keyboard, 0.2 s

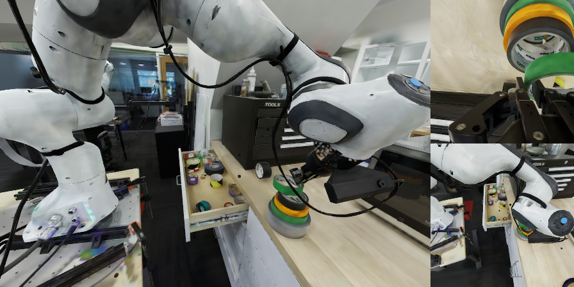R 290 277 405, 4 83 56, -98 14 -13, 11. Camera 457, 1 36 93, 100 -3 0

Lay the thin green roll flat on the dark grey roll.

> d2 f8 s1 x11
